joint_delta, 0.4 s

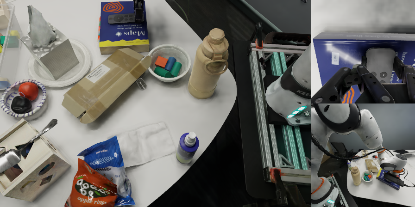R joints -15 34 -17 -115 30 151 -66, 527 -316 59, 12 3 -99, -18 98 1, 48. Camera 385 403 727, 4 -46 -89, -99 -10 0

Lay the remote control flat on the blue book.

R490514508525507501493460
